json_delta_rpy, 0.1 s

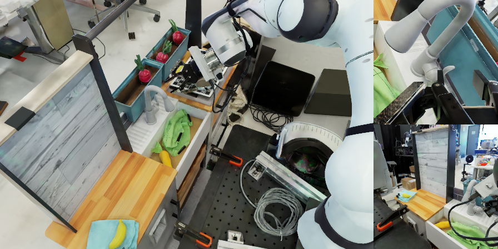R 634 -320 153, 65 57 -50, 76 -42 49, 40. Camera 223 340 915, 28 -54 -79, -89 -46 0

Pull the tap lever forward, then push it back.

{"arm": {"position": {"x": 1.3, "y": 0.3, "z": -4.0}, "rotation": {"roll": 0.6, "pitch": 0.1, "yaw": -0.1}, "grip": 0.46}}
